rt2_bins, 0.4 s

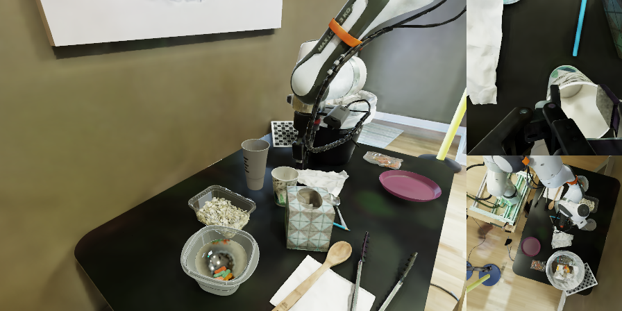R 539 -32 159, -1 2 -100, -23 97 2, 40. Camera 186 594 553, 64 -61 -46, -70 -72 -3

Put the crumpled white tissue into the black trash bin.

0 132 76 102 125 127 102 141
